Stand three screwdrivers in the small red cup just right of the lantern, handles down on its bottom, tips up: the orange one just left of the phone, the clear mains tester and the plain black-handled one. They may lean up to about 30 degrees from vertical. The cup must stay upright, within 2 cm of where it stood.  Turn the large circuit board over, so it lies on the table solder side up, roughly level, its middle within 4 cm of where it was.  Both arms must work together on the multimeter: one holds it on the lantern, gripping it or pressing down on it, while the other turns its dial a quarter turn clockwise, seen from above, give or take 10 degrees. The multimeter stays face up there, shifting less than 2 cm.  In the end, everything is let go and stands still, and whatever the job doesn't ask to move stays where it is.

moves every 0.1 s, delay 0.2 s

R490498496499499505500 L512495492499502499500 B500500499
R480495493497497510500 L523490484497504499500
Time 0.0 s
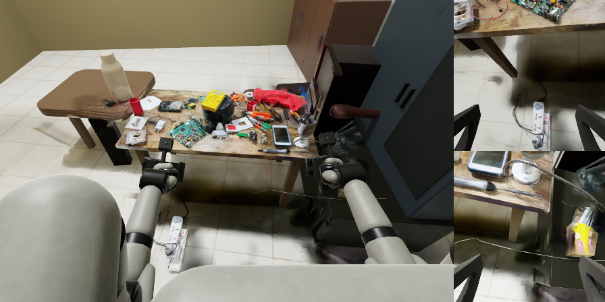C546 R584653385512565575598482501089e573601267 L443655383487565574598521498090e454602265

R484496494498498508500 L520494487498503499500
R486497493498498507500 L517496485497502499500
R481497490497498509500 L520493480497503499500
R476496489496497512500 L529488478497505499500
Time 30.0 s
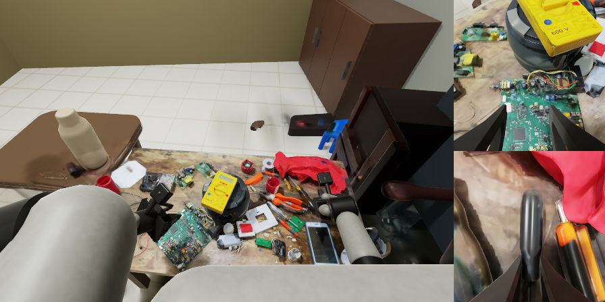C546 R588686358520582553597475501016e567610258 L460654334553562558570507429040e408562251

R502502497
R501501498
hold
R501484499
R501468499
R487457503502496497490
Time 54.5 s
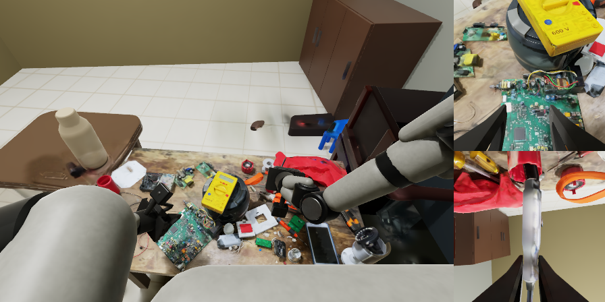C546 R540646365505559581401490513014e578546300 L460654334553562558570507429040e408562251

R504508503
R501507504
R497508502e504511497
R496507502e505511497
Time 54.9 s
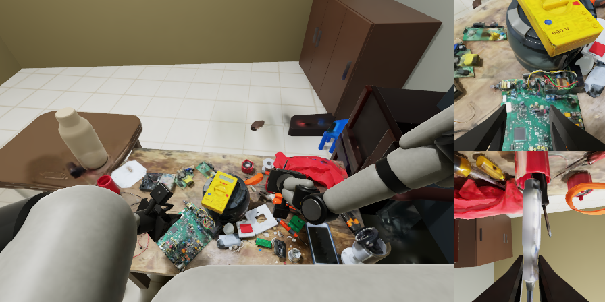C546 R543650366508560580402492515014e579549299 L460654334553562558570507429040e408562251

R501509502
R507508500
R503504500
hold
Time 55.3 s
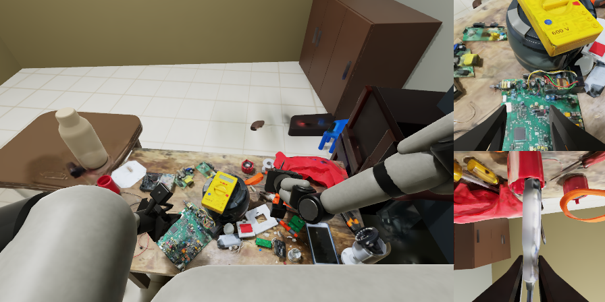C546 R542653367506560580401491514014e580553298 L460654334553562558570507429040e408562251

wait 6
R501499512
R504499524
R506498531
R504501528
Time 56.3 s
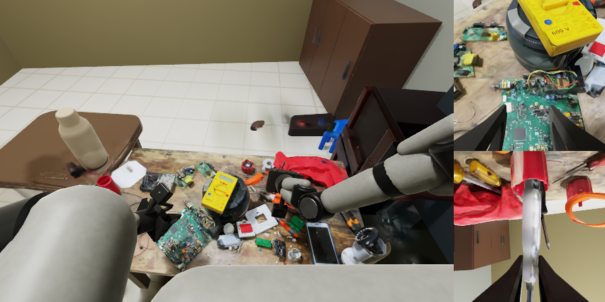C546 R543653370506560580401492514014e579554298 L460654334553562558570507429040e408562251

R502513515
R500523505
R497520497
R496516496
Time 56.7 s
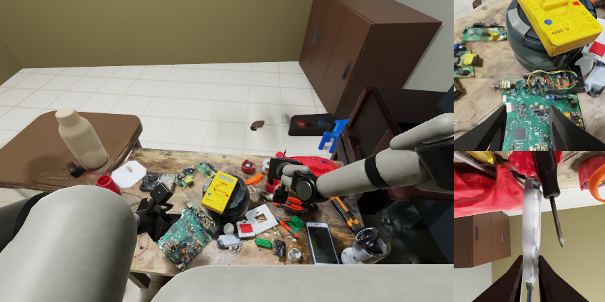C546 R545653380507559581401492514014e577556300 L460654334553562558570507429040e408562251

R496513500
R499512503
R499510499
R497509497
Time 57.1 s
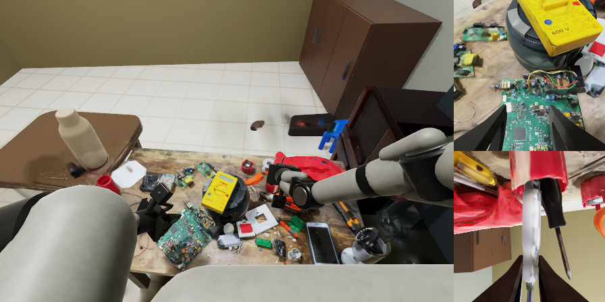C546 R546661380507560580401492515014e574562299 L460654334553562558570507429040e408562251

R497506500
R498507501
R498508500
R498508500
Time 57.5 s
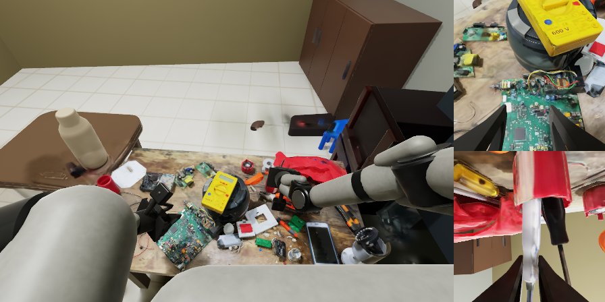C546 R546665380507560580401492515014e572565298 L460654334553562558570507429040e408562251

R498508499
R497505499
R497502500
R498499501
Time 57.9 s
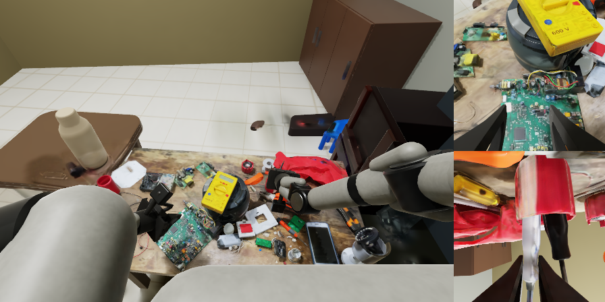C546 R546668380507560580401492515014e570568298 L460654334553562558570507429040e408562251

R498498501
R498499500
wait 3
R500499501500499499515
R500499500500499499515
R499500500500500500513
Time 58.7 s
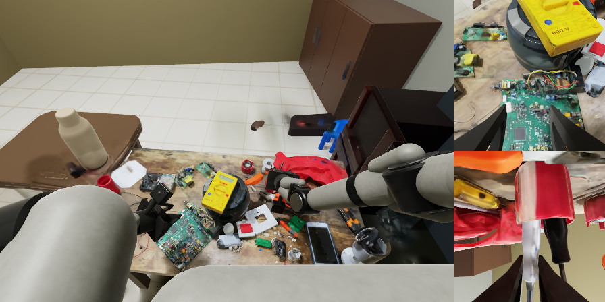C546 R546668380507560580401492515014e570568298 L460654334553562558570507429040e408562251

hold
hold
hold
hold
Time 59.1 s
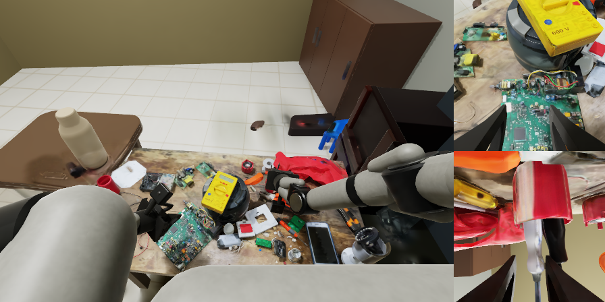C546 R545668380506560580401492514027e570568298 L460654334553562558570507429040e408562251

R500489488
R499479475
R504481468497502504500
R515487471496505507500
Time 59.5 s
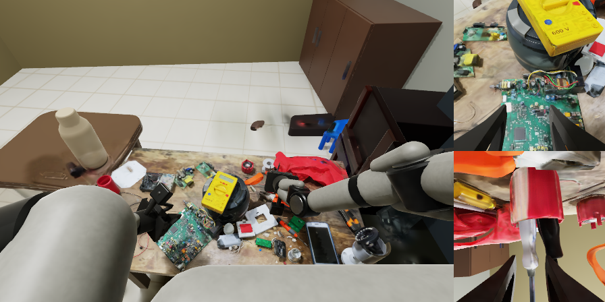C546 R543667375505561579401491512027e572566298 L460654334553562558570507429040e408562251

R517493477497506506500
R515502473495506509500
R511506469493506513500
R510505476494505510500
